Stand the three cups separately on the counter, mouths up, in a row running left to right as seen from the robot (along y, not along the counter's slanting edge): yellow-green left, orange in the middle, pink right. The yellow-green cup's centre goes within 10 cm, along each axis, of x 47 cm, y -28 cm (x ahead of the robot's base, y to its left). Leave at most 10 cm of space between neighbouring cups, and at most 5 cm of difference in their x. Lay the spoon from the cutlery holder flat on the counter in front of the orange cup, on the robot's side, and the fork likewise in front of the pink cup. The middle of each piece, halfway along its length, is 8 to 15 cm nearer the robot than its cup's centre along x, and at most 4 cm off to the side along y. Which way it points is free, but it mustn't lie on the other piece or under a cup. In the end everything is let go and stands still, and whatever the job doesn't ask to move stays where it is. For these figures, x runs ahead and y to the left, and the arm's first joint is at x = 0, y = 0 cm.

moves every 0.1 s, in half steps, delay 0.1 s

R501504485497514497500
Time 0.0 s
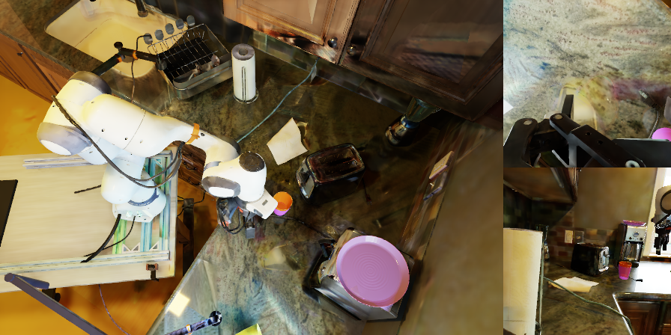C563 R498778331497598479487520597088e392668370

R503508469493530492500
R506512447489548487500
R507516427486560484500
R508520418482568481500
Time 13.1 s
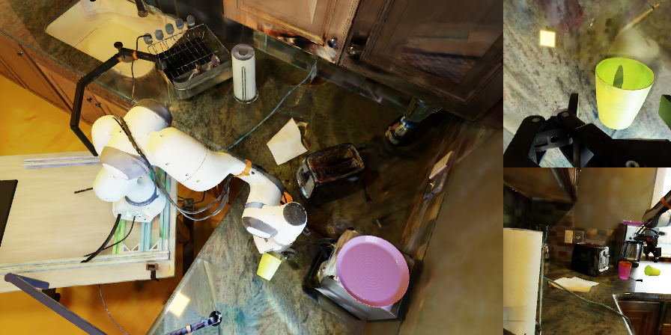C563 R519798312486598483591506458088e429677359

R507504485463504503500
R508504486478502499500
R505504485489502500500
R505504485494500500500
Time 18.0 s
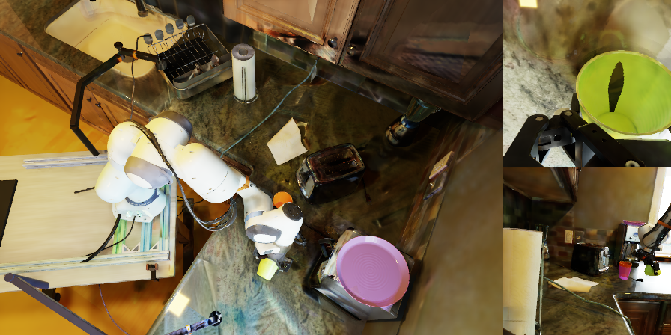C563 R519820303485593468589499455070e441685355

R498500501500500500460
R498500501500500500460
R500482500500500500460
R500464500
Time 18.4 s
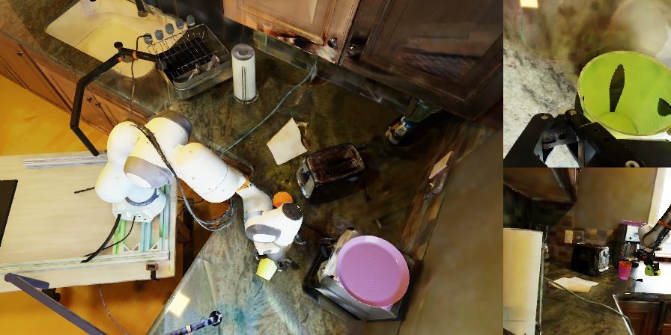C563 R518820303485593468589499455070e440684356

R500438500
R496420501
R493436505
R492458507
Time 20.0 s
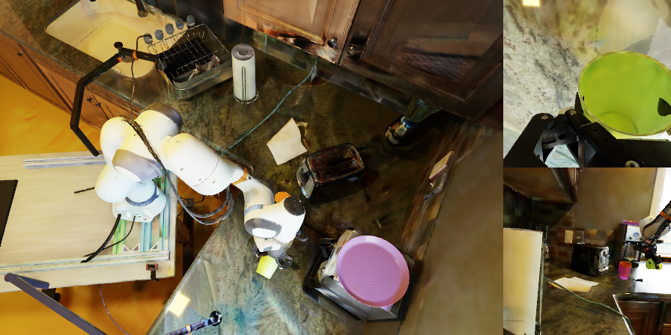C563 R518808303484593468589500455070e435681358

R502504499
hold
hold
hold
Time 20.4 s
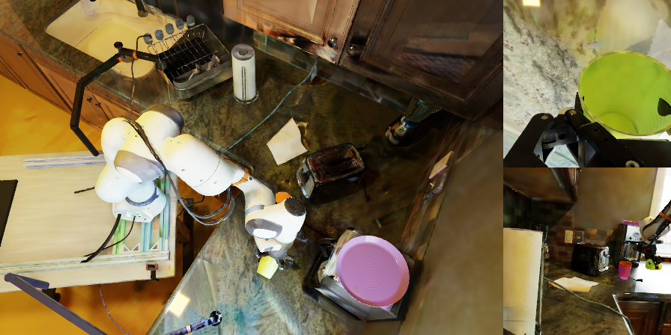C563 R519809303484593468589500455070e435681357

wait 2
R500498511514496497490
R502496523528492494490
R505492532543486490490
R507486536555480486490
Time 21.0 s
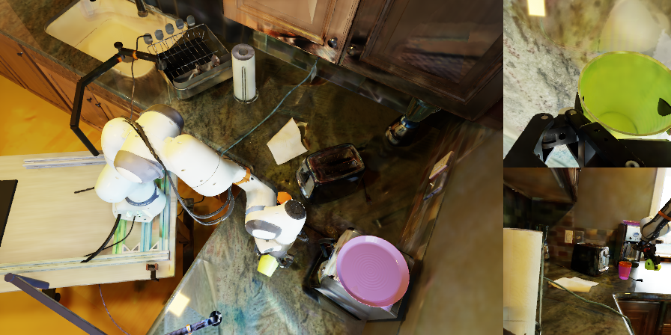C563 R519810307485597479590505458070e435681356

R506480540560478482490
R503478542561478482490
R501476544562478483490
R503478548563478485490
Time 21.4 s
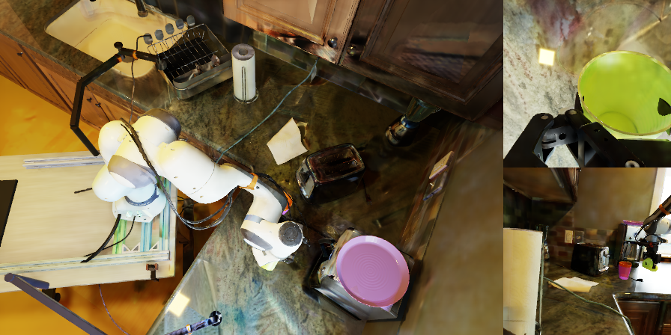C563 R521808315494599512595509470070e433681352

R505480547563478485490
R510486543565478485490
R511492541565478485490
R514496538565478485490
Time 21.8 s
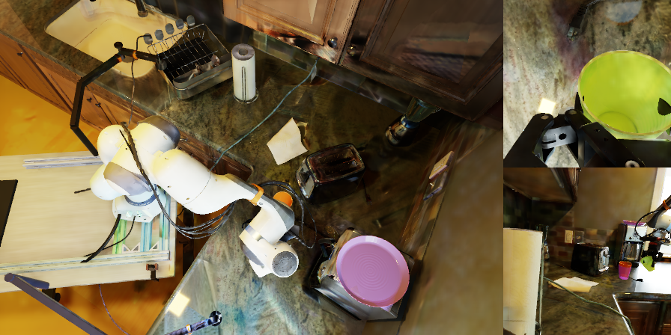C563 R521804324497590544598510485070e433683346

R513500536565480487490
R515502535565480487490
R516516531560482489490
R516528526555484488490
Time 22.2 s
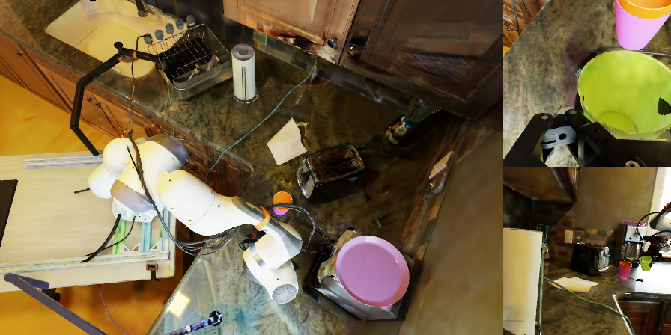C563 R522802332496570572600505500070e438691337

R513548517542490493490
R511560507530494495490
R508558497519498499490
R506548493509500501490
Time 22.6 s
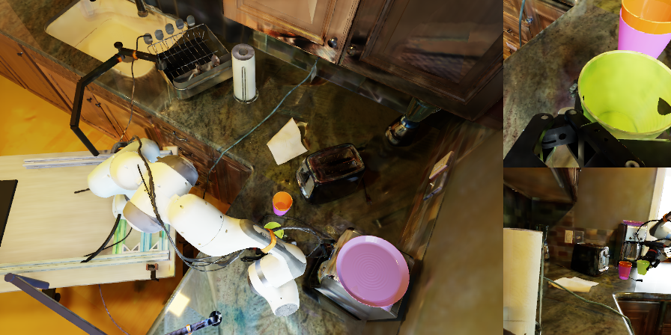C563 R523810336494555583600500507070e443701329

R503528490
R500510489
R498502488
R495502487
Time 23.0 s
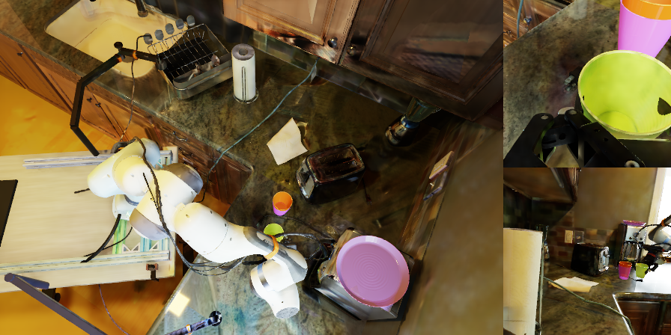C563 R524813336494554584600500507070e445705327

R493502488
R492504490
R492504490
R493504494
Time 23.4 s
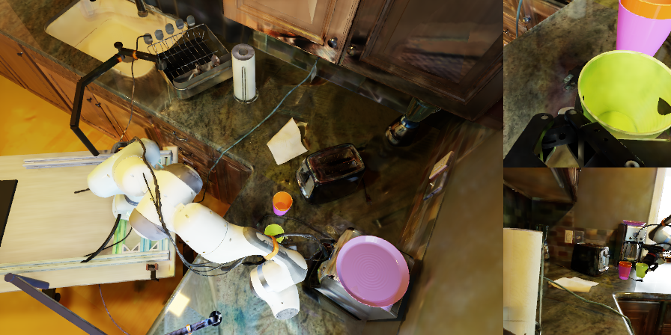C563 R524813335495554584600499507070e444705327

R495504498
R496504500
R496504501
R496504501
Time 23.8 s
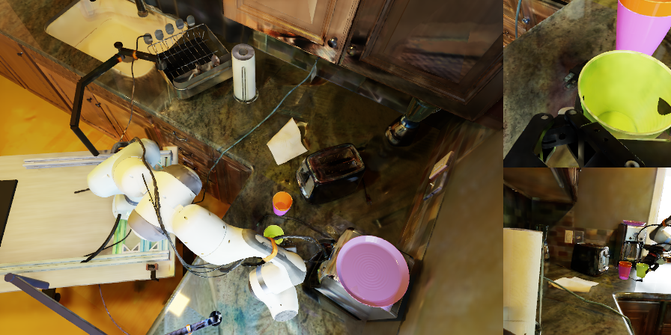C563 R524813335495553585600501505070e444705326

R496504500
R497502499
hold
hold
